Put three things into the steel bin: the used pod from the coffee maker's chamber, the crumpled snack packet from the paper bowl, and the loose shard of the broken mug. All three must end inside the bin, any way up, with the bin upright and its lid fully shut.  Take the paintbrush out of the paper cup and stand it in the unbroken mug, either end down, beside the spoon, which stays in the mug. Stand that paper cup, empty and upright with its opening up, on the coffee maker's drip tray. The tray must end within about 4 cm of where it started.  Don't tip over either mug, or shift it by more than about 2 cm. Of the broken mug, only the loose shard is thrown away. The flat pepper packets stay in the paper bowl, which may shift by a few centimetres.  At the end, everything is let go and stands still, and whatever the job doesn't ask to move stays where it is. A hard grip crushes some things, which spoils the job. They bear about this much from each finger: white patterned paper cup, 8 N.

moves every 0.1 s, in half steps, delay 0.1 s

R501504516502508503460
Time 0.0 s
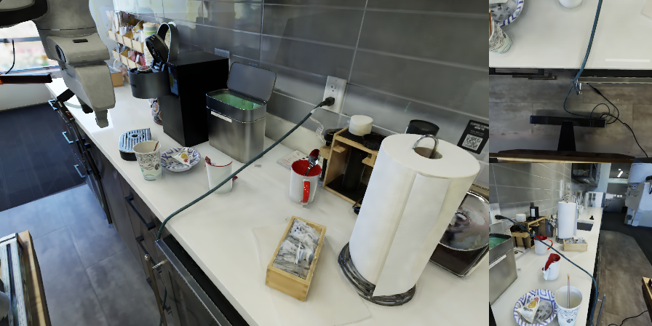C532 R428554380502600501567499426078e340487301

R503510534503514505460
R507522577505530511465
R510530606507544517487
R513534625507548522507
R515532624509550521500
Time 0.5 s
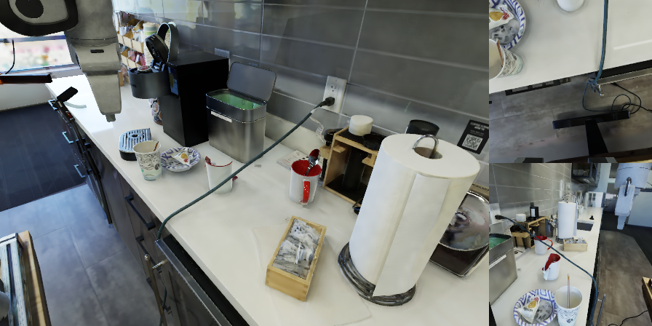C532 R430559396493600506545509411026e349482311

R511534622510550519500
R508540622509546518500
R508546607507538514500
R509546594506530513500
R506530561504520509500
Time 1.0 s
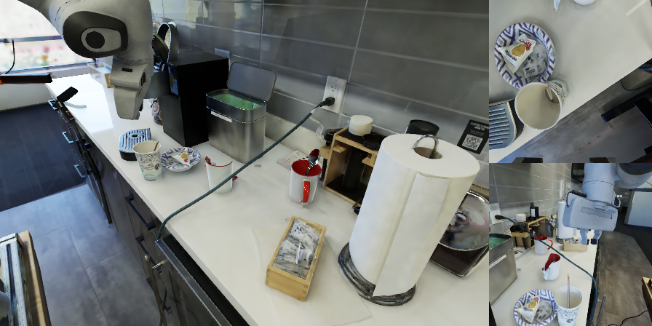C532 R432570426482597519504520402027e367479330

R505518540503512505500
R503504515
R499502506
hold
hold
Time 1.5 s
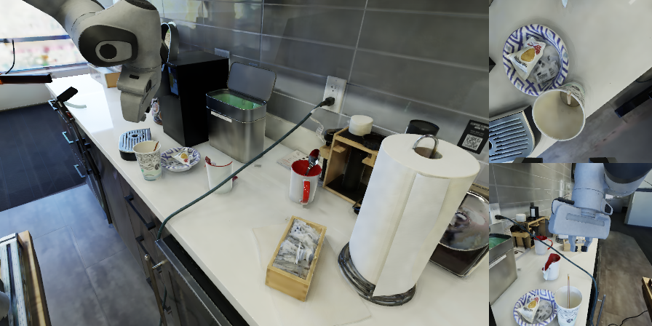C532 R433573432481596522495522402027e373480336

hold
R503516505
R505534508
R513574516
R516600521502502499500
R515598519
R509578518
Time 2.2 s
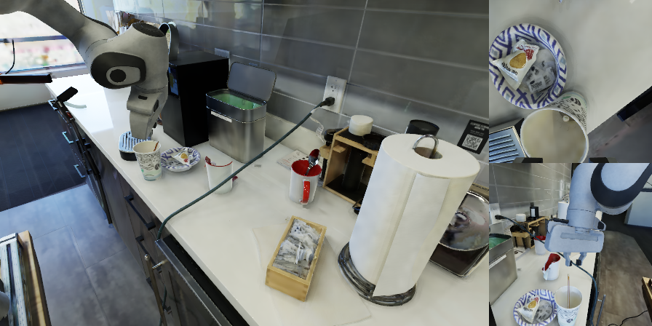C532 R436589435481596522494522403027e380482343

R502548513
R499540513
R495534511
R495528511
R497514507
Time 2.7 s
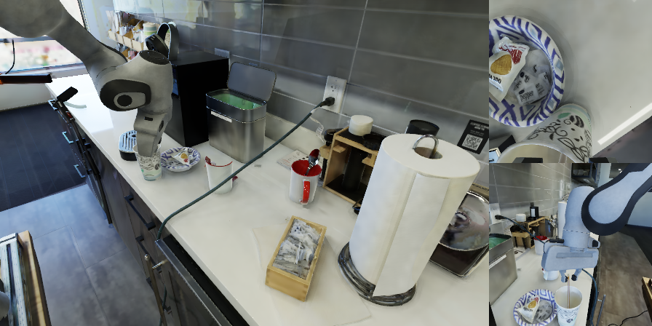C532 R435602438481596523494522403027e386486350

R499504503
R501500502502500499479
R500500500502500499479
R500500500500500500493
hold
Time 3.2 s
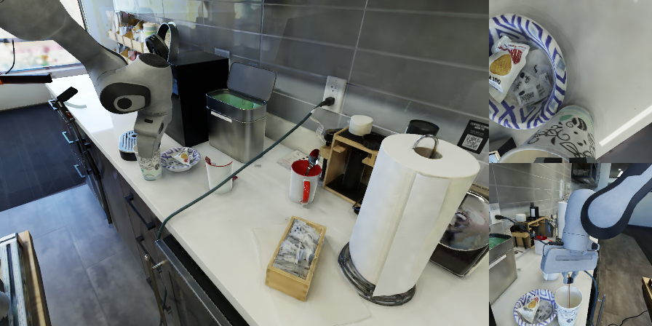C532 R435603438482596523494523403004e387486351

hold
hold
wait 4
R500482500
R500462500
R499416498
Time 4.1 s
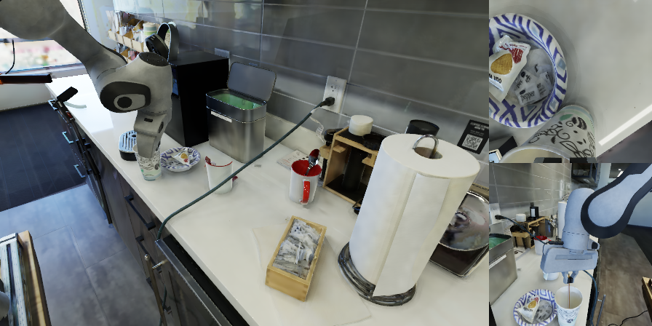C532 R435601439482596523494522403005e386486350

R501388497
R502372496
R504376495
R527406487500496493500
R550428477500492486500
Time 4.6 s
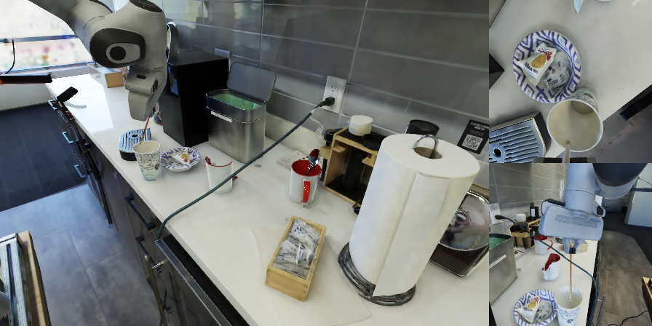C532 R437572438483596523495523403005e377481339

R586462460498486475500
R610474452496482469500
R620480450499482465500
R620484453500480467500
R621488459498482468500
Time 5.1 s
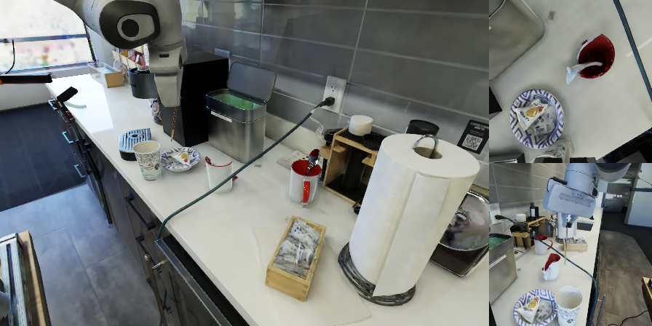C532 R462561427505598521514520403005e377481336

R623488462498482468500
R626492470499482469500
R626496473499484472500
R631500477500486474500
R632502483500486474500
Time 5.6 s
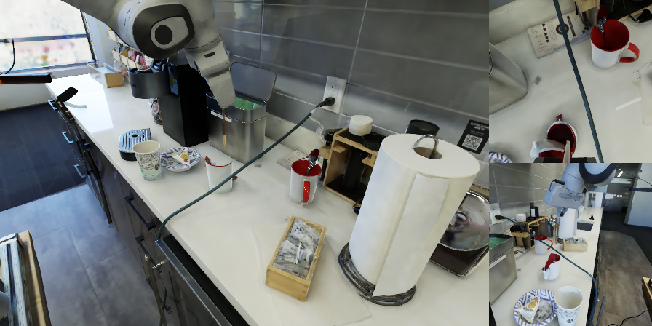C532 R494559417528593522533512407005e387483340

R632502485498486475500
R631504488499486477500
R620502490500488478500
R608502489501488480500
R570500494500492486500
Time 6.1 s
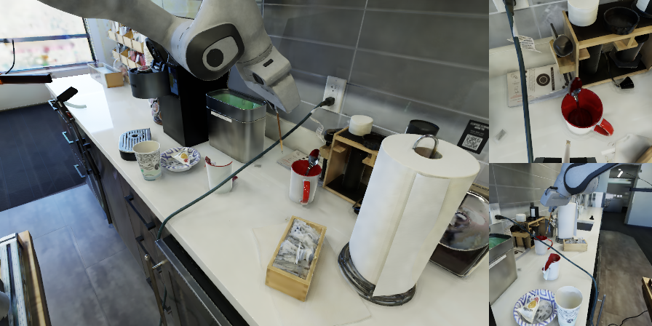C532 R527560412545585525546502411005e403492346

R545500499500494493500
R516500502
R507500503
hold
hold
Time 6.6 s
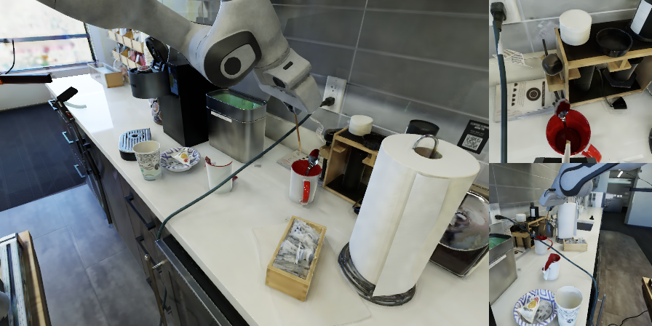C532 R536560411549583527549499413005e409496347

hold
hold
R496518505
R493536512
R494574520502500499500
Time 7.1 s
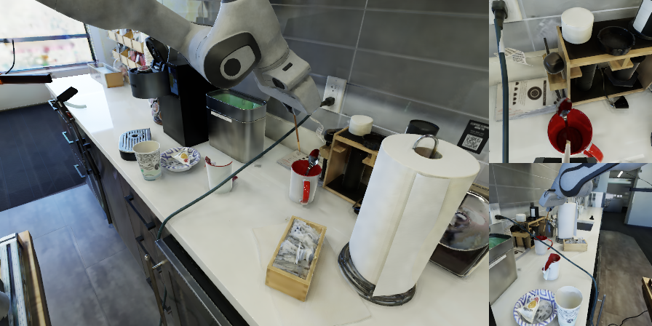C532 R535562412548583527549500413005e410497348

R498596525
R513602523
R524590518
R530576514
R527576516
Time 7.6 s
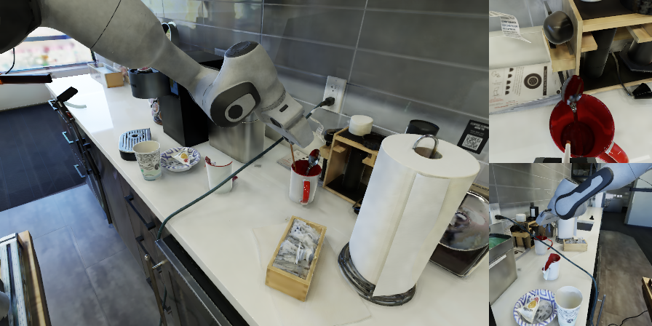C532 R537585417548583527549500413005e418505353

R522558515
R517542511
R512524507
R509524506
R506516506
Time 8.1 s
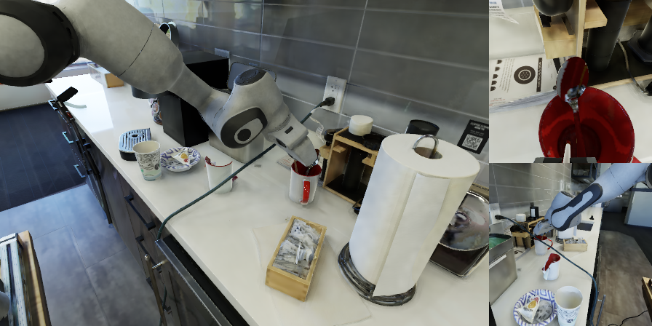C532 R541598420548583527549500413005e424514357

R504504502
R500496500501500497514
R497498499502500499514
R497500499500500500510
hold
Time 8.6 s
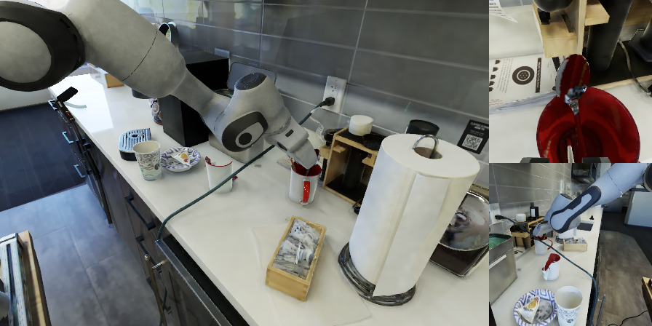C532 R542600420549583528549500413019e425515357

hold
hold
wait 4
R492484496
R485464491
R456424481
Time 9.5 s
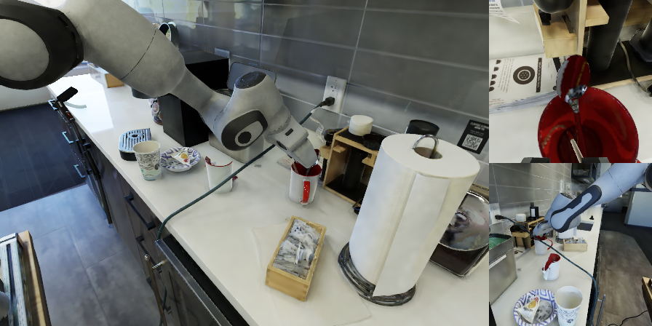C532 R541598420549583527549500413018e423513356

R436400472498498501500
R400418479494488506493
R382450491492480510493
R366486504492476513500
R363492506490472511505
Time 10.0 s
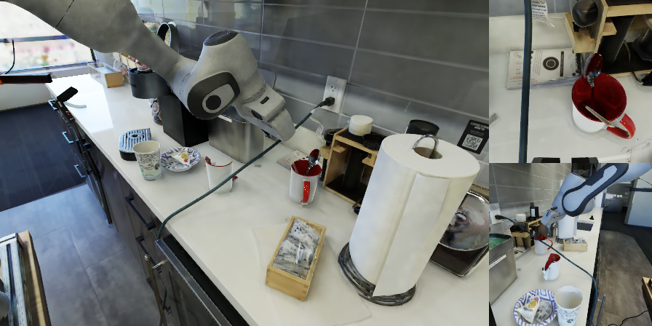C532 R520580416543586528558498418008e407495348

R358494507490470514500
R358494509492470513500
R361502514492470513500
R363510521493468512500
R366520533498464511500
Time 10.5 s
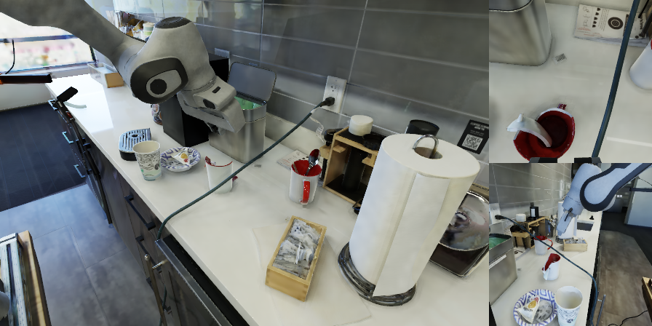C532 R483579420524592529578499438010e389484341

R372524538500462512500
R377534545502462511500
R378540551504460509500
R390540551505462508500
R401538546505466508500
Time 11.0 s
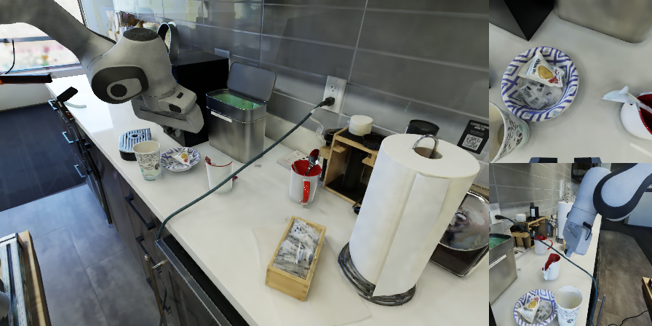C532 R450588432503594534595508470010e380482341

R438524533503478505500
R459516522502486503500
R488504508501494502500
R495502503
hold
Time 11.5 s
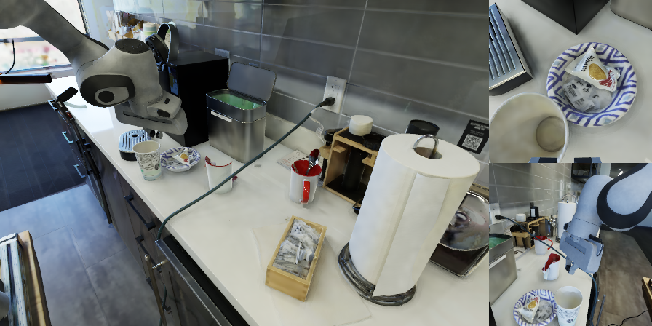C532 R437593438494593536598512485010e380483344

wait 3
R498520511
R495538522
R494554530
R495552529
R497540517
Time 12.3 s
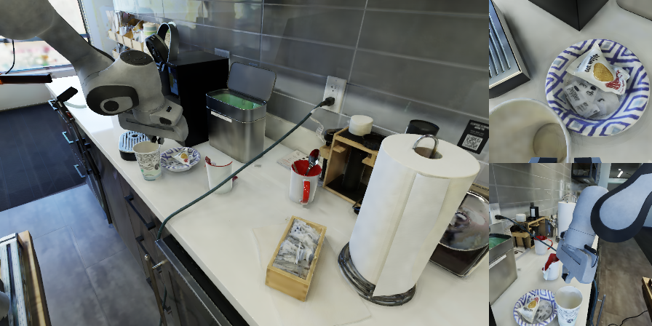C532 R436601442494593536598513485010e385485349

R497530507
R497530502
R495534503
R495536503
R496532505
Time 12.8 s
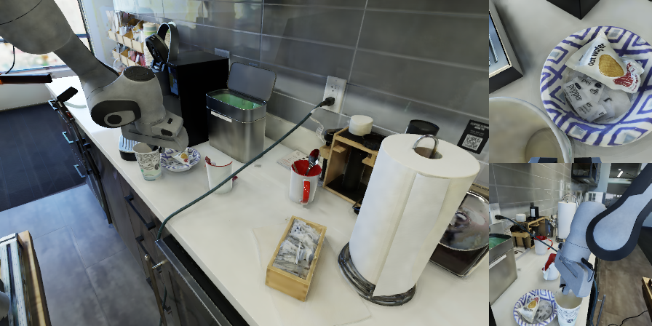C532 R435610443494593536598512485010e391489354

R498514504
R499504503
hold
hold
hold
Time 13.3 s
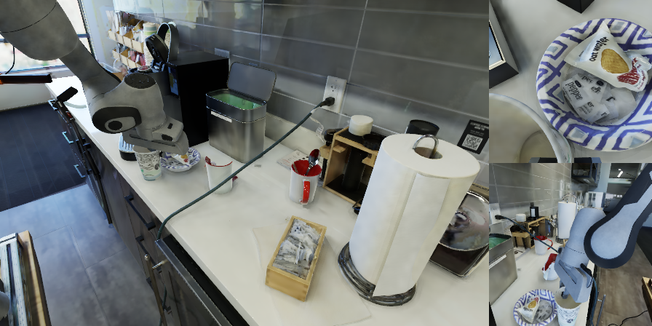C532 R435613444494593536598512485010e393490356

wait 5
R498500501501500509500
R498500501503500519500
R501496502507498536500
R504498502509500549500
R502496503509498542500
R503496505506498527500
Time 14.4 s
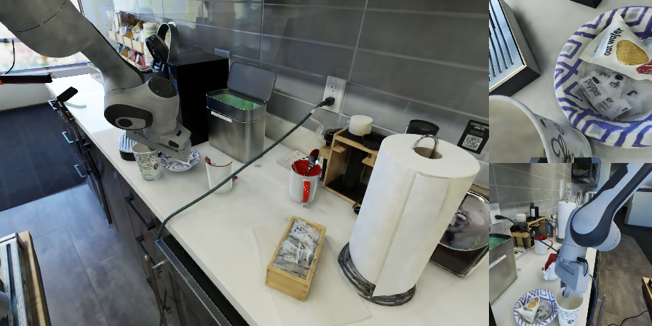C532 R434612443469586540591539485010e397491353

R494472506502500506500
R496450505499500496500
R501428502496502483500
R497428499493500478500
R482458524495500484500
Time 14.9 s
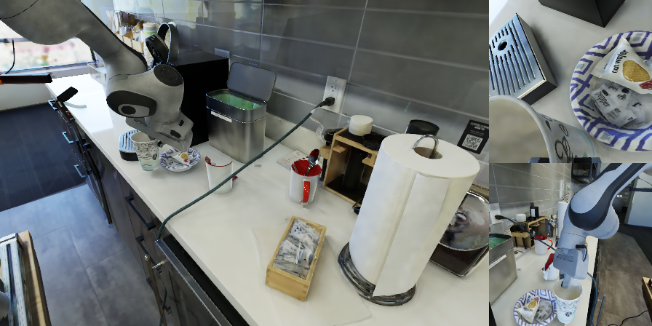C532 R434601445469586541591539486010e394489350

R469486547498500494500
R460508574
R459506587
R452502594
R450502592
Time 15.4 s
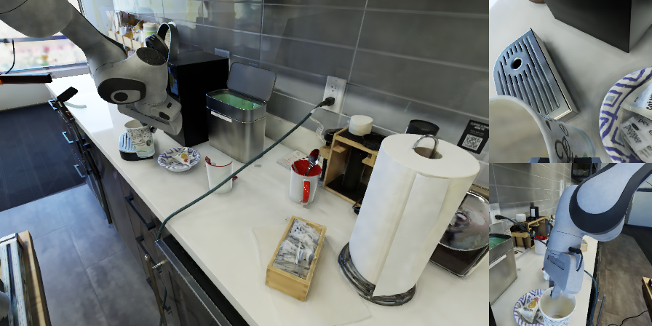C532 R424597460473588540593534487010e391489355

R452506591
R452504591
R458504585
R461504578
R479514552
